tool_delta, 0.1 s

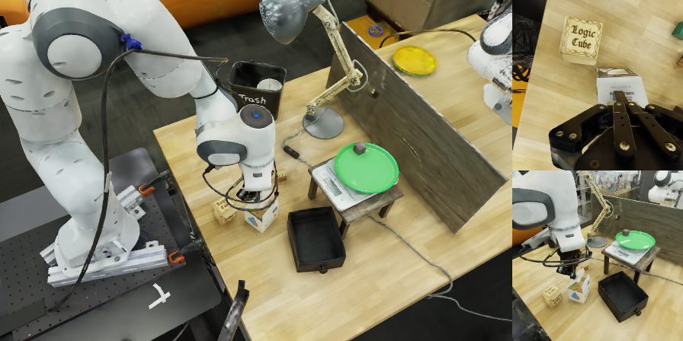R -5 978 589, -1 100 2, 67 0 74, 0. Camera 1103, 0 82 57, 100 0 0

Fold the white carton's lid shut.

R483510529500498499500
